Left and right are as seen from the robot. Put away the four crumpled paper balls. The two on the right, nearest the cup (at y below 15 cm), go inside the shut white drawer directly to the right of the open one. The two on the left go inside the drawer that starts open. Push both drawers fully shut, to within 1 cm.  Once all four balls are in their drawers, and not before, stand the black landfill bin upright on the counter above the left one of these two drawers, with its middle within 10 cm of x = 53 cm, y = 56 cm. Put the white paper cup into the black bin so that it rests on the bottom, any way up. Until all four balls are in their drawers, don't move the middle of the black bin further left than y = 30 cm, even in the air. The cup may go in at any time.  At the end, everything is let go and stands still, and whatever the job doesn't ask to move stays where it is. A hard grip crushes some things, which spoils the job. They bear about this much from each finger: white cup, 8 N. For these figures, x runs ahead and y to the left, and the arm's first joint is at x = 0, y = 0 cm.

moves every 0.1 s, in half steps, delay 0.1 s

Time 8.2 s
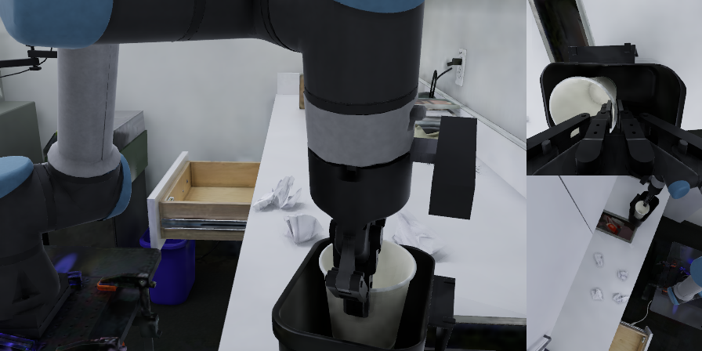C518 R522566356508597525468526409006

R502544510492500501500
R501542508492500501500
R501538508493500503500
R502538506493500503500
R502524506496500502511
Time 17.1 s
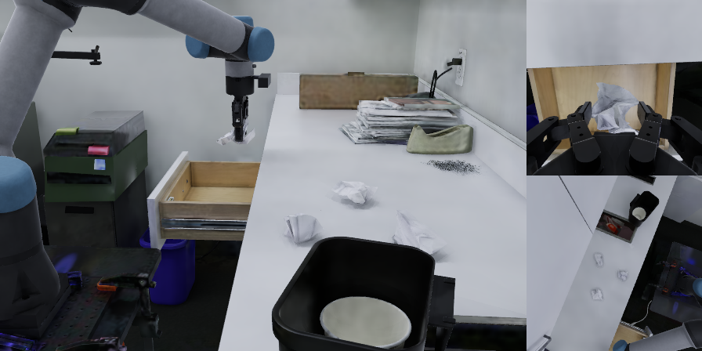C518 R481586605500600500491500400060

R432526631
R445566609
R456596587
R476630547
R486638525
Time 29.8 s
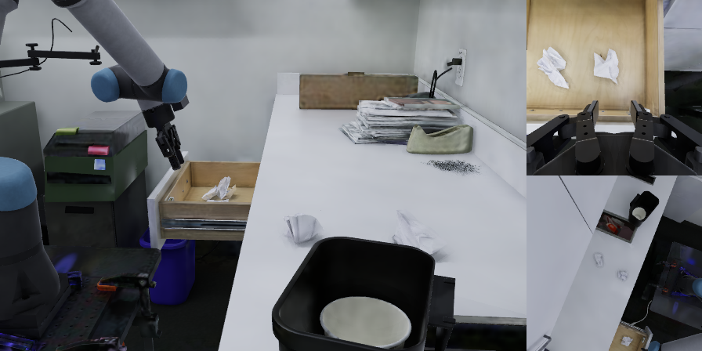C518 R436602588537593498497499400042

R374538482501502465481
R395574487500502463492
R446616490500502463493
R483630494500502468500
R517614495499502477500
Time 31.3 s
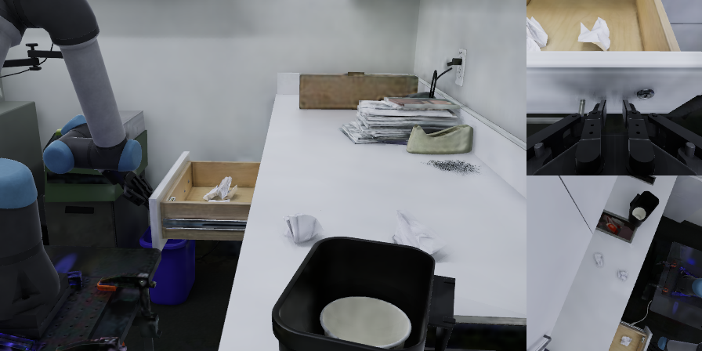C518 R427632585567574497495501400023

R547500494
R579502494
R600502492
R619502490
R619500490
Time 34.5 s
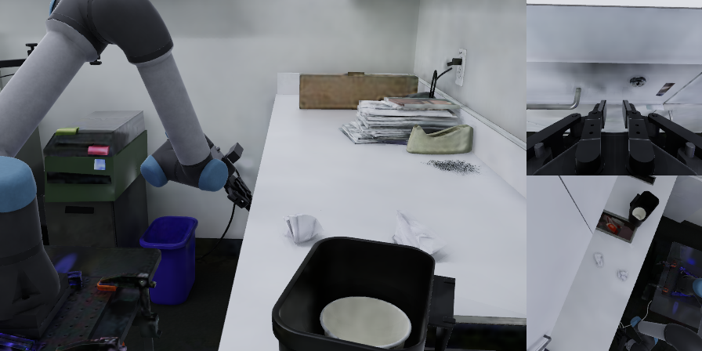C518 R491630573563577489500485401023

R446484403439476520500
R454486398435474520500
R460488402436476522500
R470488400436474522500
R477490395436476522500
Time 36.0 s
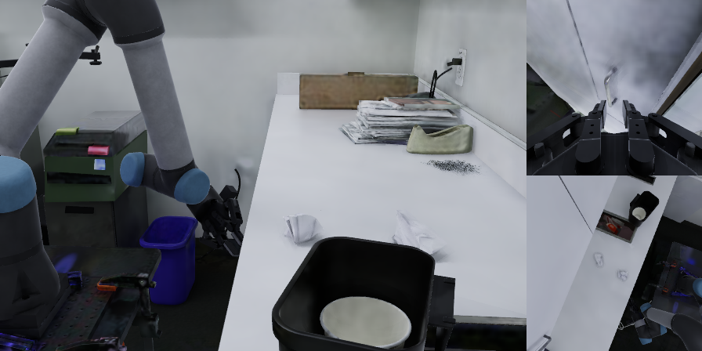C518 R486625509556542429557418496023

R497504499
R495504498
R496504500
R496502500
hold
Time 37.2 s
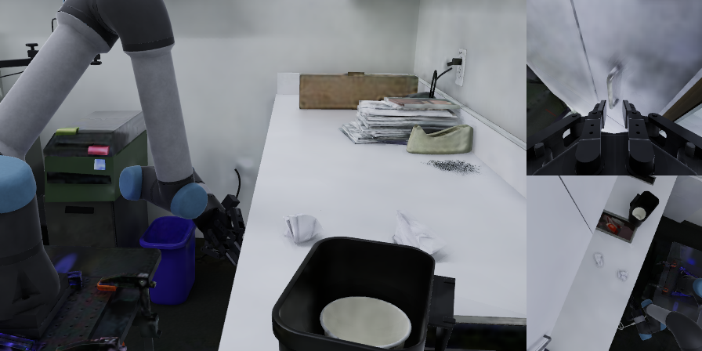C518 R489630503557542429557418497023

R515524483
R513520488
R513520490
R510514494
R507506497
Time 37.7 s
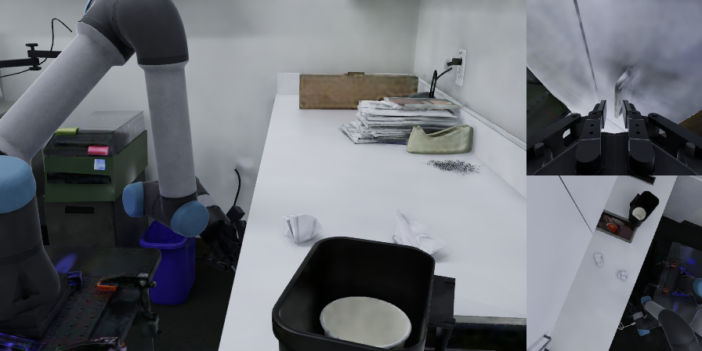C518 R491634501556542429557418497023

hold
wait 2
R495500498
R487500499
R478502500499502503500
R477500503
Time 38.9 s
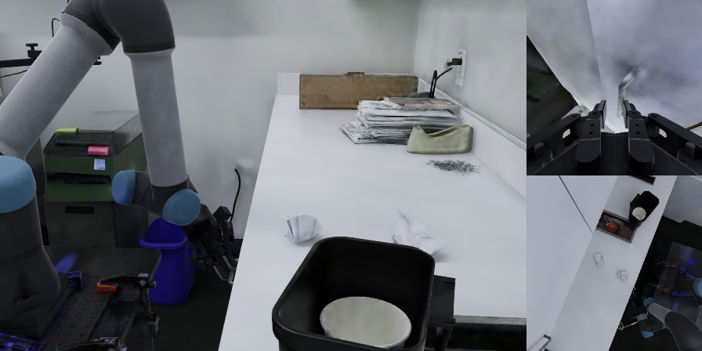C518 R476634501549551429569428496023

R439498505502500521500
R465498504503500512500
R484500502
R496500500
hold
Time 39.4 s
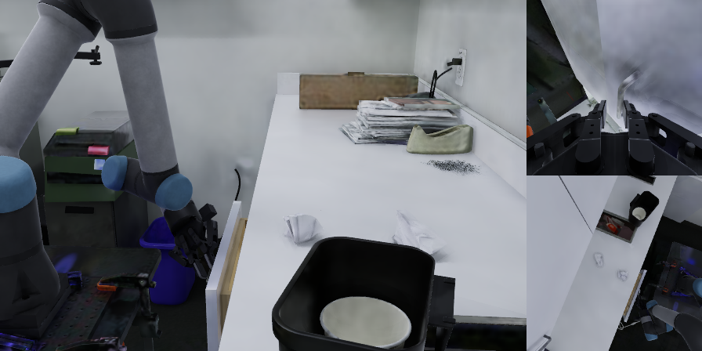C518 R470634502545555429574433496023

hold
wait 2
R494478507500500504500
R490458513500500511500
R492444516499482518500
R498446516499464524500
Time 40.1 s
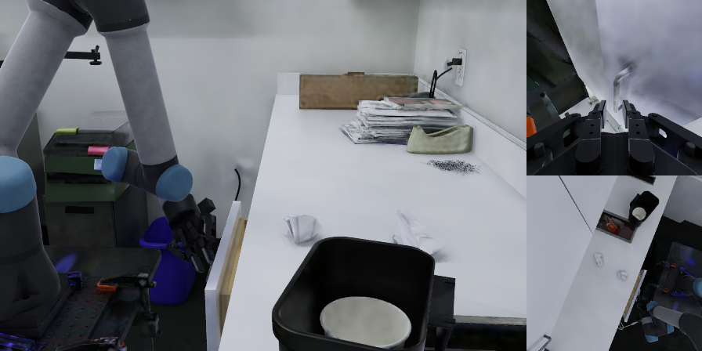C518 R469627503544558431580440501023

R501444519495444530500
R502440521495436535500
R502438521494430537500
R504436520494430537500
R509442518494430537500
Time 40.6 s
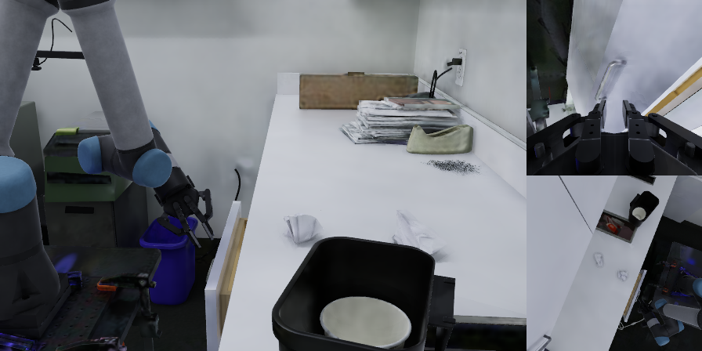C518 R469615507555569453583462541023

R512448514494430537500
R523460508494430537500
R530466505494430537500
R543478500495430536500
R548484496495430536500
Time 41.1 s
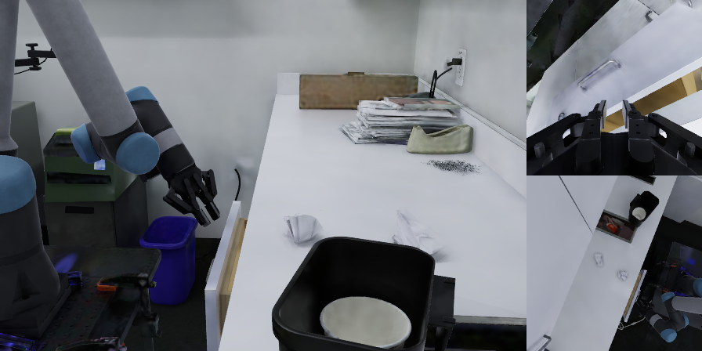C518 R474607510551584480554487583023

R556494490494432537500
R560498489493432535500
R553504492495442530500
R540508492497452525500
R530524494497476514500
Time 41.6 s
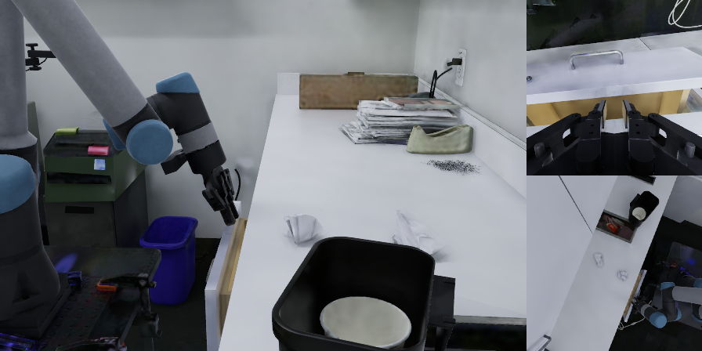C518 R484607508532595498510499600023

R528538495499490507500
R518544497
R510538498
R497524499
R487512499
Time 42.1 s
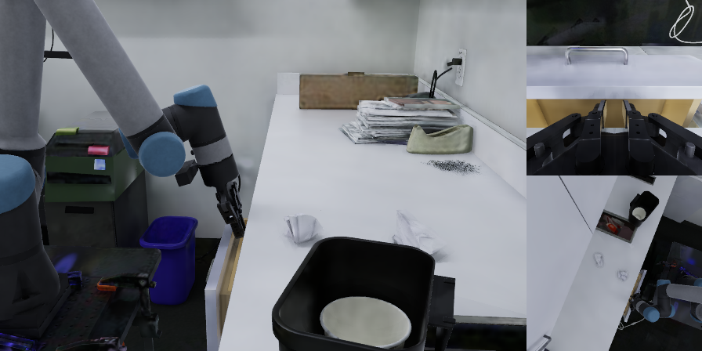C518 R487615508530596499505500600023

R474502500500502506500
R464500502500502511500
R439502503499500520500
R417502503502500525500
R409502505501500530500
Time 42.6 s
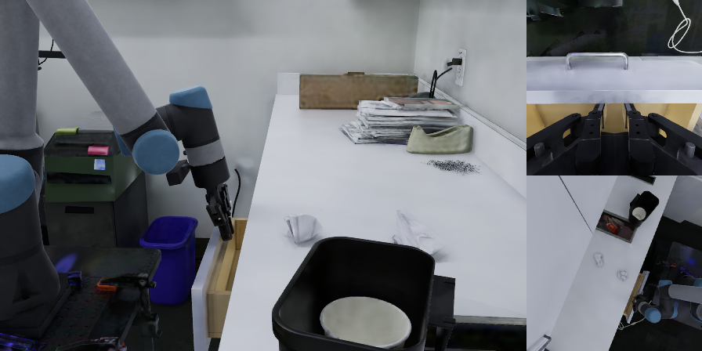C518 R477616508519598499505500600023

R415502504503500529500
R435502505501500519500
R450500503502500510500
R475500502
R489500500
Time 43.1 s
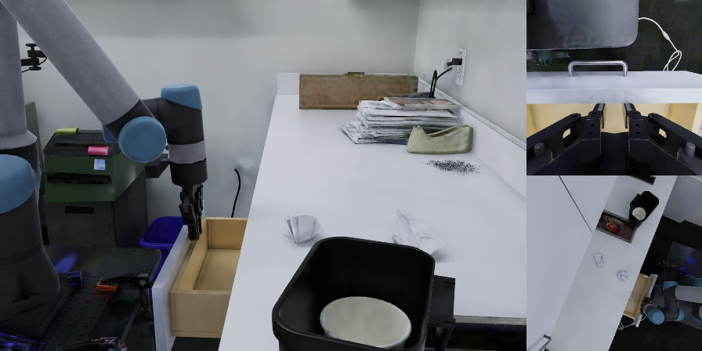C518 R462616509505600500505500600023

hold
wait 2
R511478500
R521458498
R532412498498498501500
R533382497498496501500
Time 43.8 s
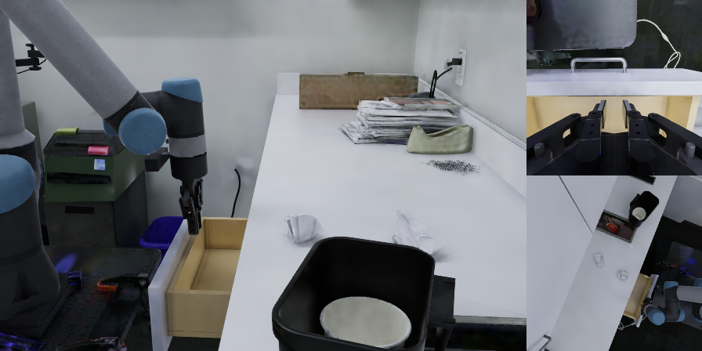C518 R465610509504600500505500600023

R541354494500494500500
R547352489501494502500
R570370465501494502521
R590392446501492502521
R612434420501492502540
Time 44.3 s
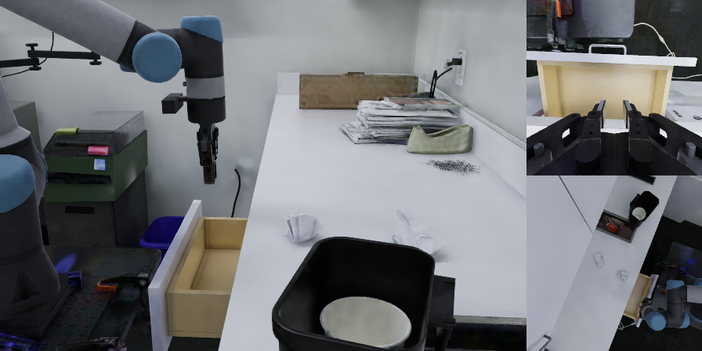C518 R477580504502600500500500600036

R621460410501494502534
R623488400501494502540
R623494400501494502533
R619506404499494503521
R616510408499494503509
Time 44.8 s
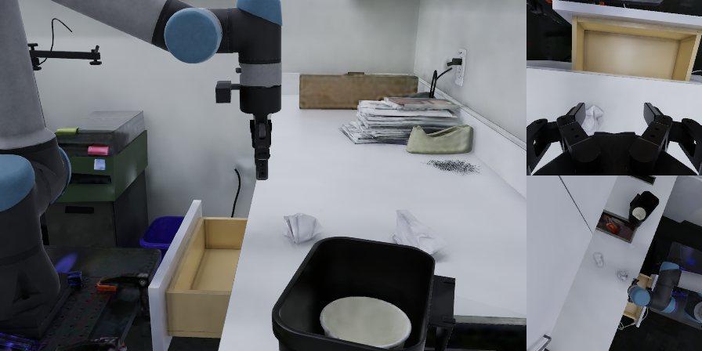C518 R504575483500600500494500600085

R591512426
R570510444
R534504471
R516502487
R503498497
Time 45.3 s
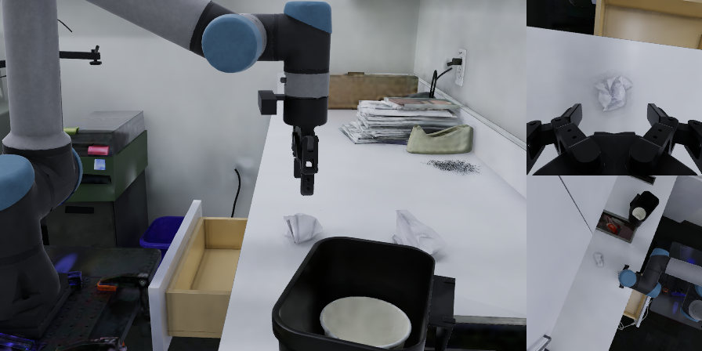C518 R517577472500600500492500600085

R503500497
R503500497
R503498497
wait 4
R499518498500504500500
R498536496500510500500
R496564495500514500500
R496578495500514500500
R497580497501508502500
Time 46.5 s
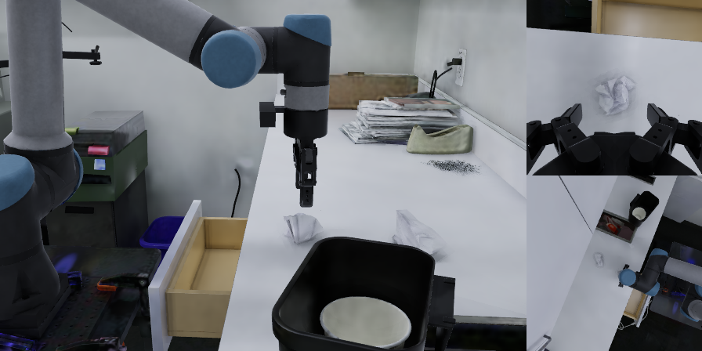C518 R518586471500600500499500600085

R497568499
R498554501
R496546502
R496528502500500500460
R496514502500500500460
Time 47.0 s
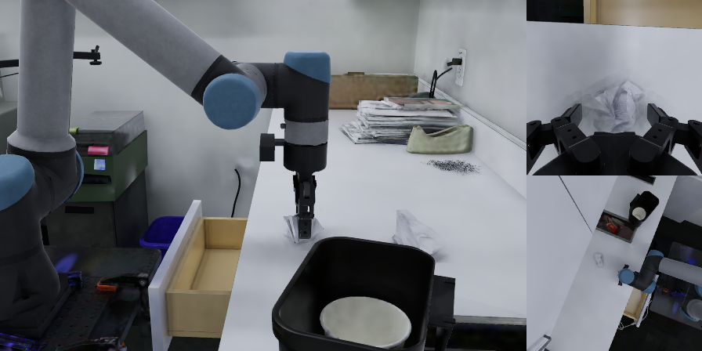C518 R518598471500600500501500600083

R496504502500500500460
R496504502500500500460
R496504502500500500460
R496502502500500500460
R496502502501500502460
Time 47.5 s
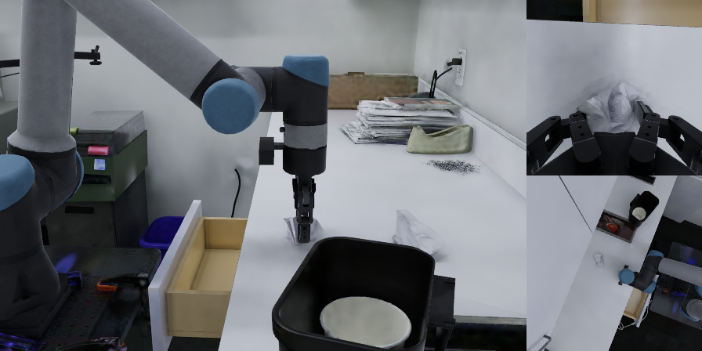C518 R518598471500600500501500600056

R496502502
R496502502
R496502502
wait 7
R498478501
R498454501
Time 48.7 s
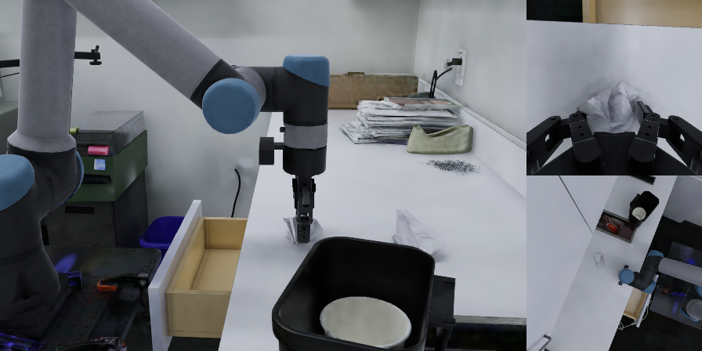C518 R517597471500600500501500600056

R465432514
R433428527500502500490
R388454543499504498490
R370484551
R355504557499504498490
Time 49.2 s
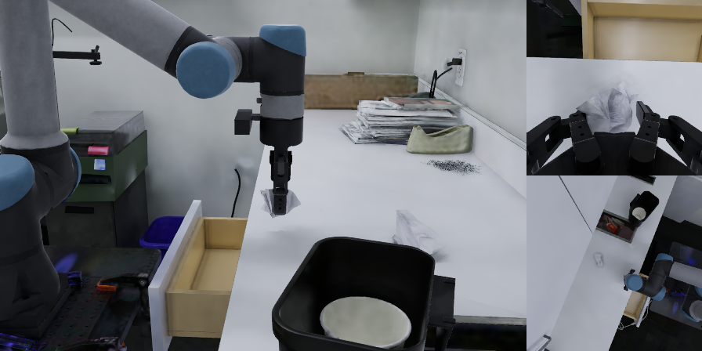C518 R500587477499600500503500600056

R357504558500504500490
R385532547
R411558536500502500490
R456588518
R480598508
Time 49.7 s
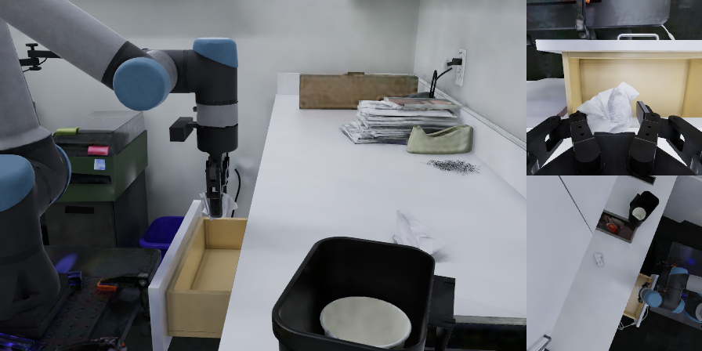C518 R476596487500600500505500600056

R499606503
R498606501
R498606501
R498608501
R498594501
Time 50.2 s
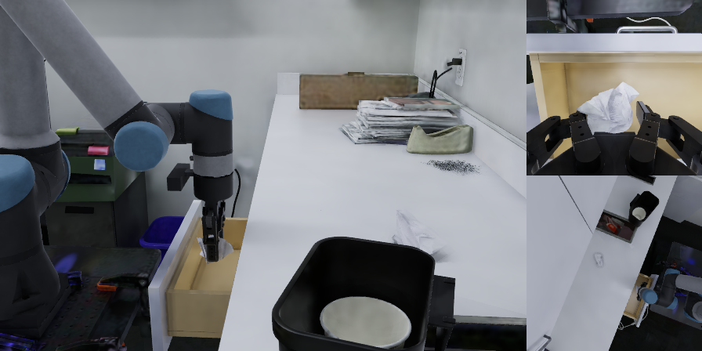C518 R476620487500600500505500600056

R498580501
R498564501
R498558501
R498534501500500500520
R498514501500500500520
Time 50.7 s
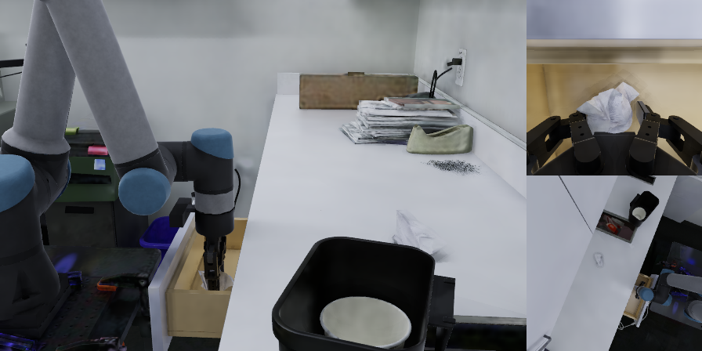C518 R476635487500600500505500600059

R498502501500500500520
R500500500500500500514
hold
hold
hold
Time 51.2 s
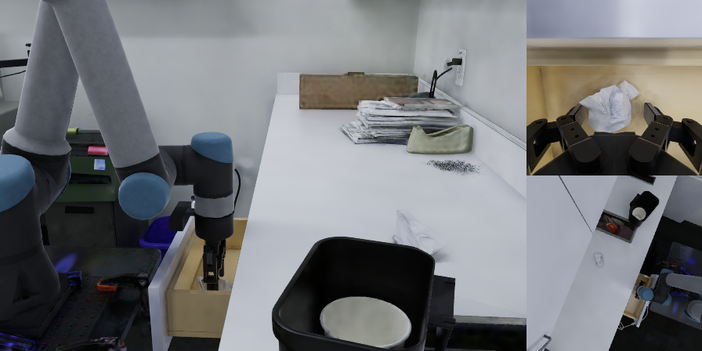C518 R476635487500600500505500600076

hold
R500476500
R500454500
R502408499500506500500
R504380500500510500500
R504350500499518498500
R504346500499524498500
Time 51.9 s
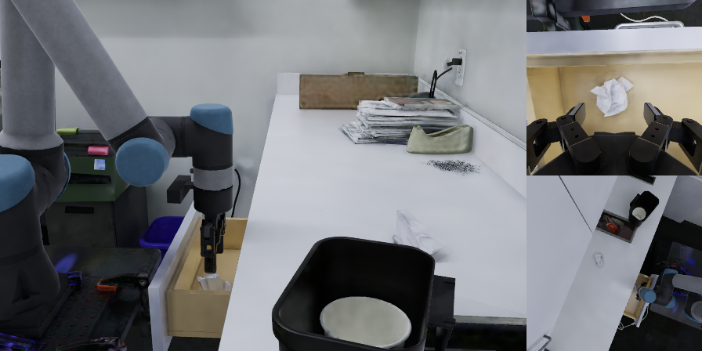C518 R476615487499600500511500599076

R503342501499528498500
R504342500501528497500
R524350495501530497500
R544358486500534500500
R590404472500534500500
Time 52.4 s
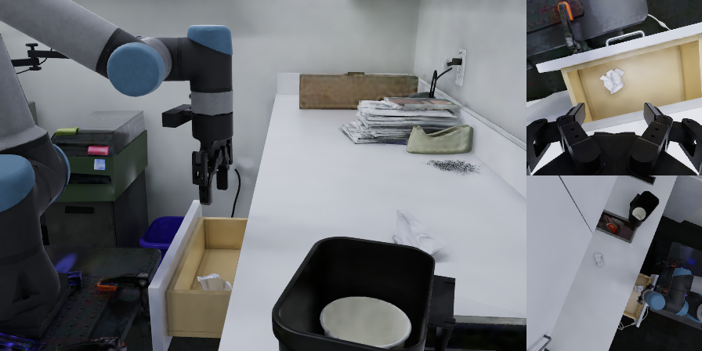C518 R479581486500600500534500594076

R622442461500534500500
R648484455500530500509
R650492454500530500509
R649500452500528500508
R649500452500530500500
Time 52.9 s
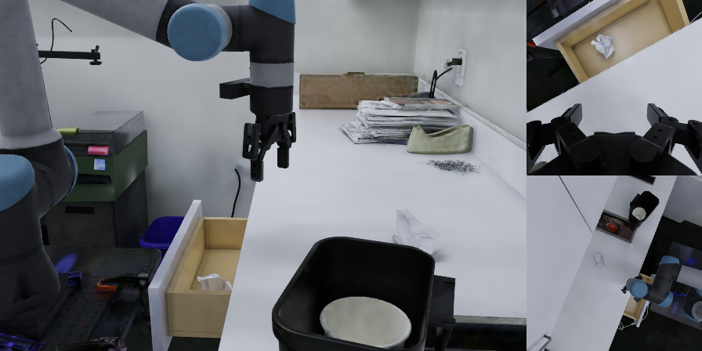C518 R510574477500600500556500583085

R649502452500528500500
R649502452500528500500
R648506450500528500500
R649510452500530500500
R642514455500528500500
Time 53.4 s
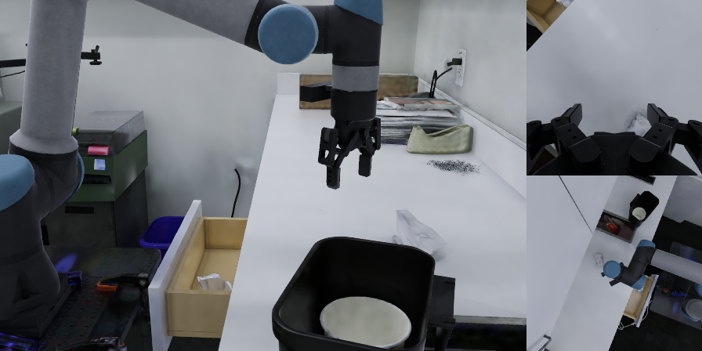C518 R544574466500600500573500569085

R635516456500526500500
R606516463501520502500
R579514472501516502500
R538510487501508502500
R517506493
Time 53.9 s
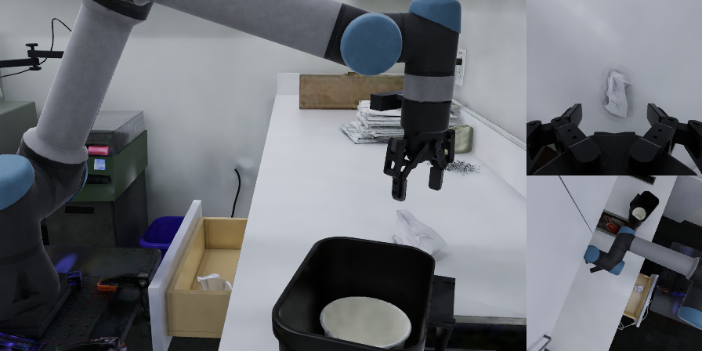C518 R566577459500600500582500557085

R501504497
R501504497
R501504497
hold
hold
hold
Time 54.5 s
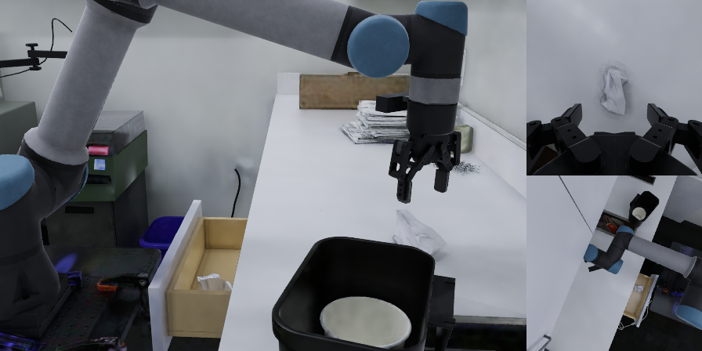C518 R566577459499600500582500557085

hold
R498516501500506500500
R499534503500512500500
R498562505500514500500
R498580505500512500500
R498580505500508500500
R499568503
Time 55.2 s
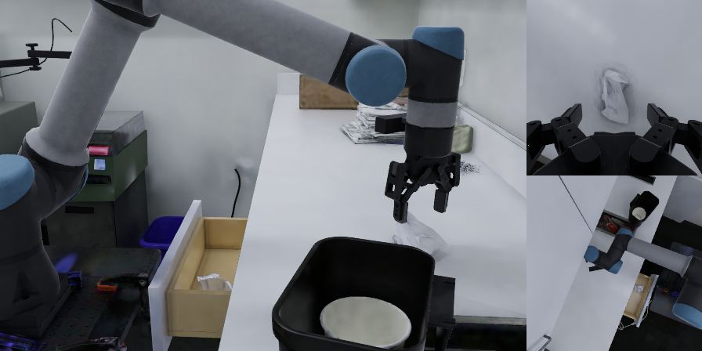C518 R566590459500600500587500549085

R499552503
R497546503
R497526503500500500460
R497514503500500500460
R497504503500498500460
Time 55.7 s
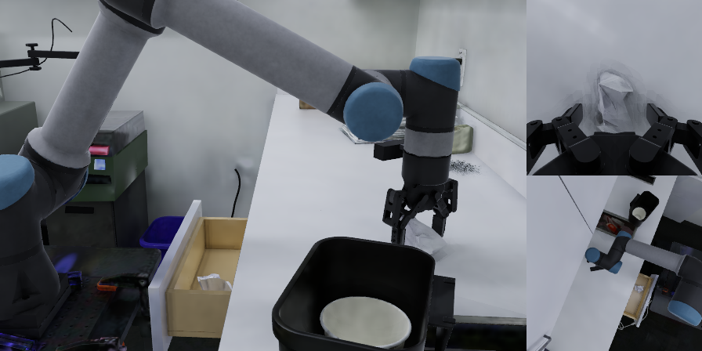C518 R566598459500600500587500549068

R497504503500498500460
R497502503500500500460
R497502503500500500460
R497502503500500500460
R499500503500498500460
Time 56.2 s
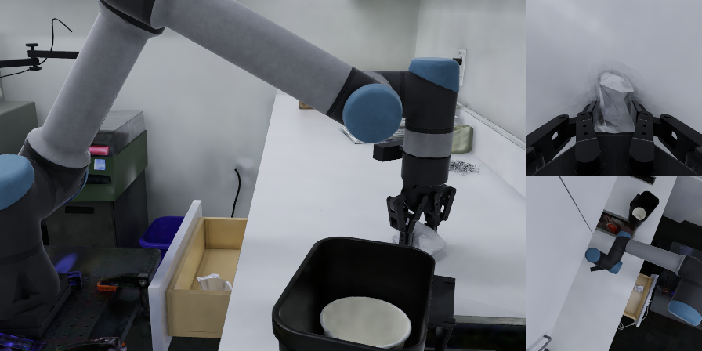C518 R566598459500600500587500549043

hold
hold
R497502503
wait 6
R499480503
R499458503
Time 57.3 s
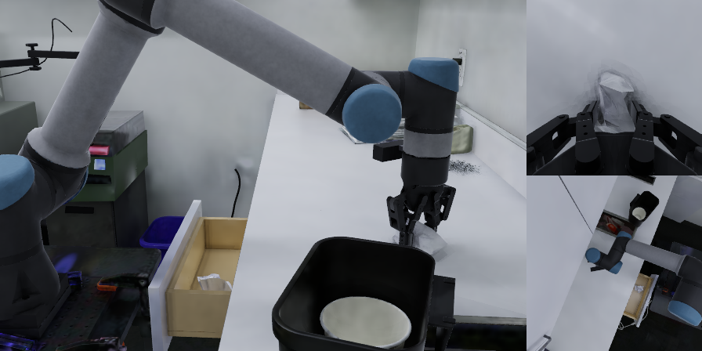C518 R566598459500600500587500549043

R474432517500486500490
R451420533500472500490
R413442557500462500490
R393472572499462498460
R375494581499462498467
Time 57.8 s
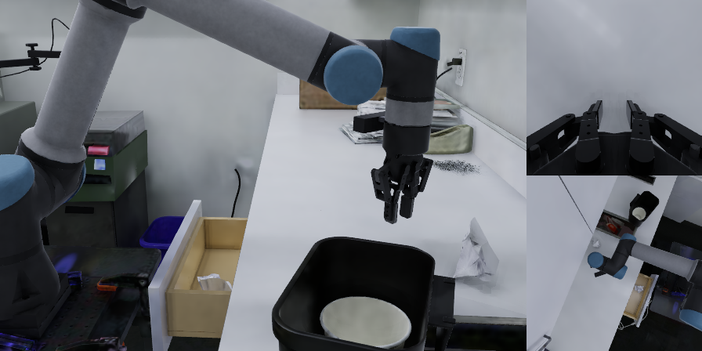C518 R553587468499600500576501565017

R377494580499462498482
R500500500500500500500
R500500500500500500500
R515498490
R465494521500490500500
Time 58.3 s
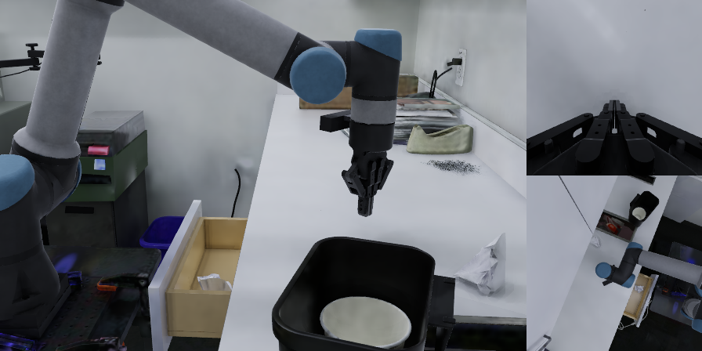C518 R541588476498600500568501574001

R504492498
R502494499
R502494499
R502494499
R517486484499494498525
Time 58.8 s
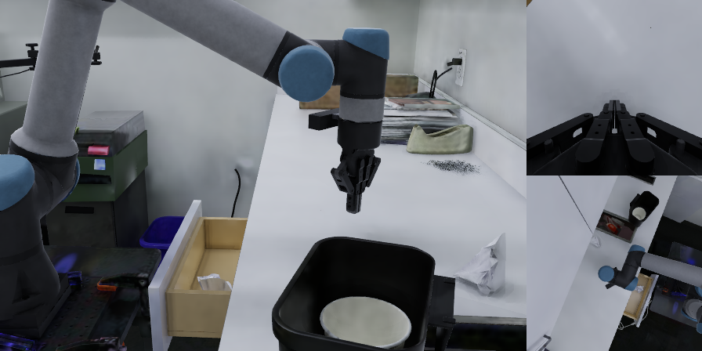C518 R541587476498600500568501574001

R530480468499490498525
R559466437499480498540
R575458418500476500534
R593452400500470500540
R596454396500470500534
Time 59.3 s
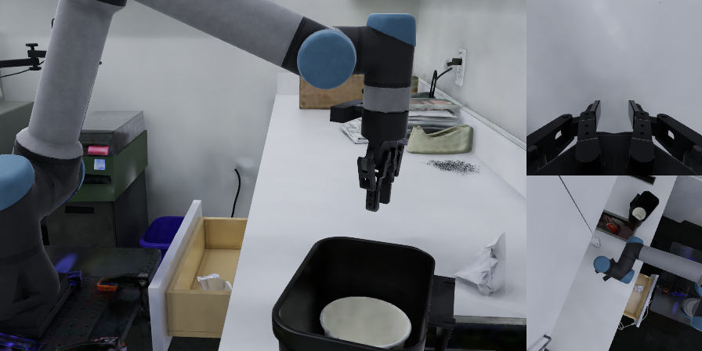C518 R554579462500600500556500583049

R601464392499468498536
R602474389500468500524
R598494391500468500512
R595508394500470500500
R575516418500478500500
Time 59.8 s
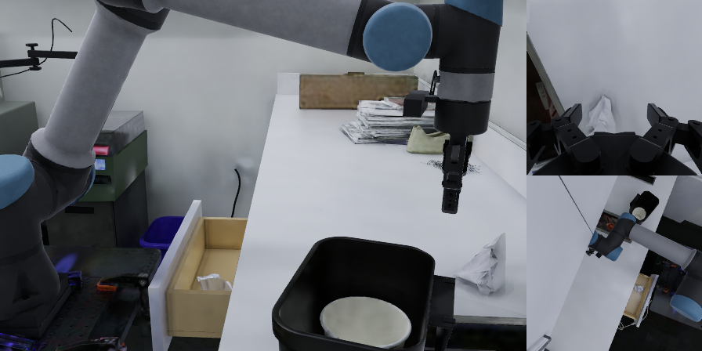C518 R577574438501600500533500594085

R558514440500484500500
R527510472501492502500
R510506487
R499506498
R499506498
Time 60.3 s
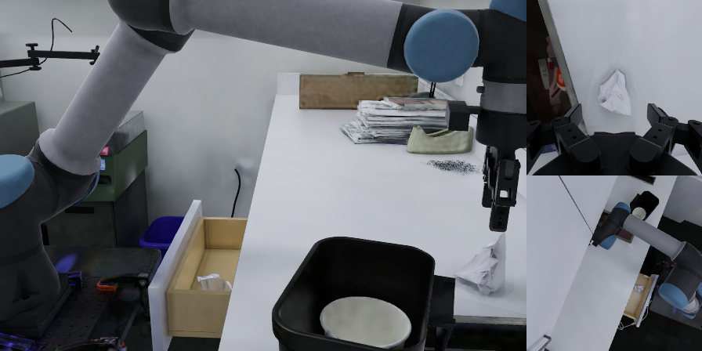C518 R584575431501600500526500596085

R499504498
R499504498
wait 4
R502510499500492500500
R504520498500482500500
R505536496500466500500
R505546496500456500500
R503564497500466500500
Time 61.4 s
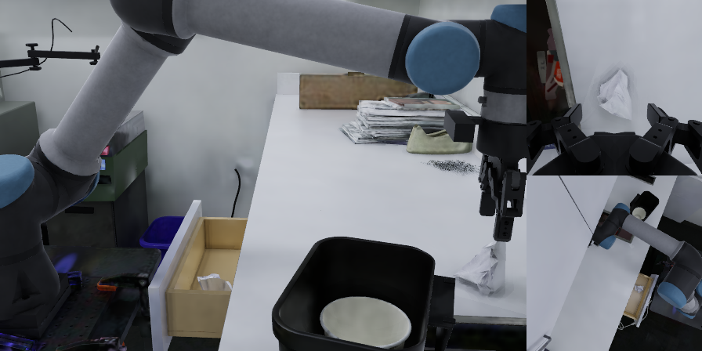C518 R585580430501600500509500600085

R504576498500482500500
R502574499
R502564499
R500548500
R500542500
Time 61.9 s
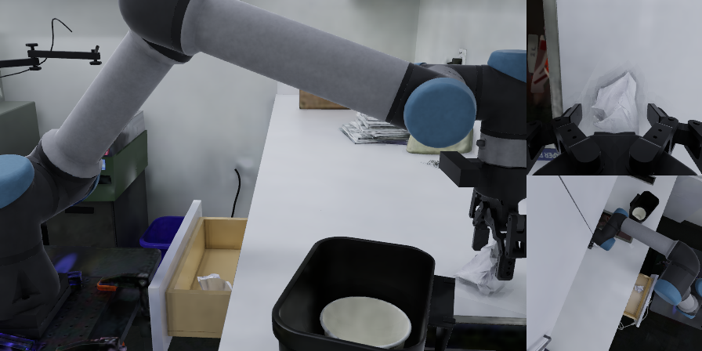C518 R585595429501600500501500600085

R498526501500500500460
R498514501500500500460
R500500500500500500460
R500500500500500500460
R500500500500500500460
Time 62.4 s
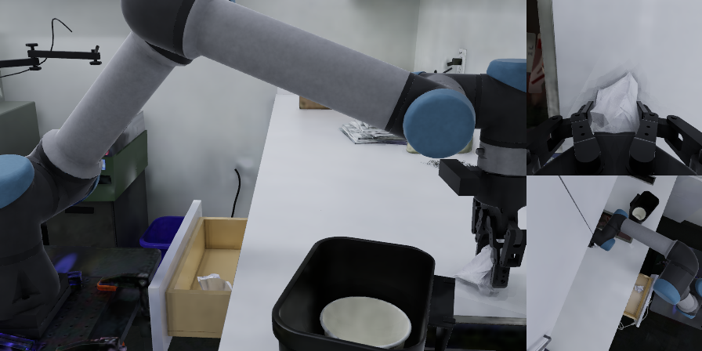C518 R586596429501600500501500600043

R498500501500500500460
R498500501500500500460
R498500501500500500460
R498500501500500500460
hold
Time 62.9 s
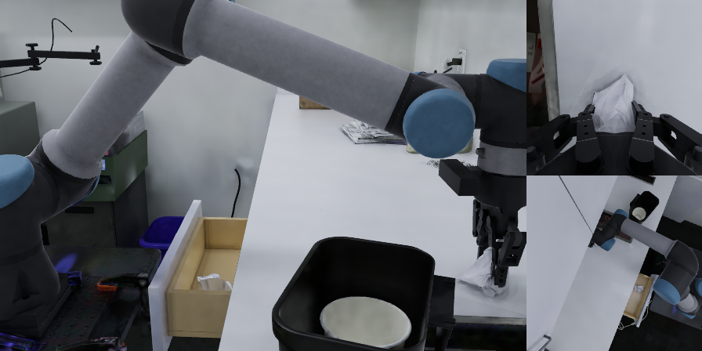C518 R586596429501600500501500600041

R496478502
R495458504501500502490
R493440505
R495436504499500503490
R497452503
R502472504
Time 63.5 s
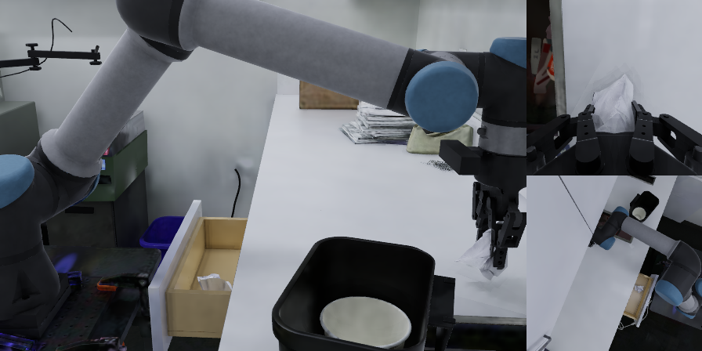C518 R584587430499600500501500600041

R502488504
R502488504
R502488504
R502488504
R501490502
R501494502
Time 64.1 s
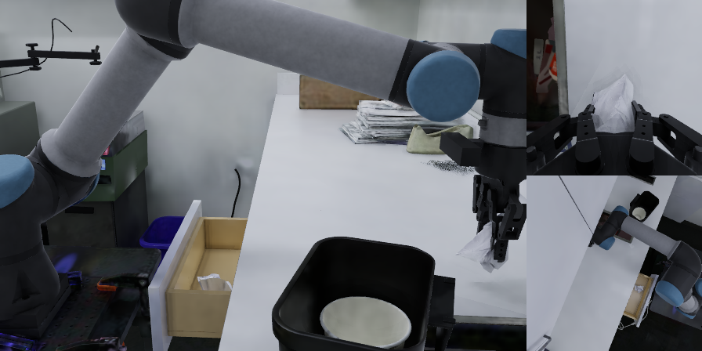C518 R584585430499600500501500600041

hold
hold
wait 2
R482500514
R466500527
R430500556
